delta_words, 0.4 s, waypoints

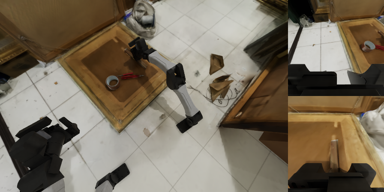R -68 737 610, -54 61 57, 73 0 69, 23. L -369 544 14, -42 66 63, 83 1 55, 74. Camera 780, 1 94 33, 100 -1 0

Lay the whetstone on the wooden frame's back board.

R right 3 down 3 away 6 cw 1 tipleft 1 open 14 L tipaway 0
